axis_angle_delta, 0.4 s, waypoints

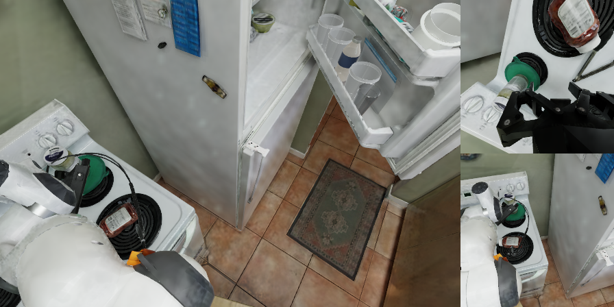R 283 627 149, 19 25 -95, -95 -19 -25, 87. Camera 130 35 878, 53 14 -84, 26 -97 0

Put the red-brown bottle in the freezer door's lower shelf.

position: -5.8 -5.8 -1.1; rotation: -0.61 0.02 0.79 31.1; gripper: 8.7
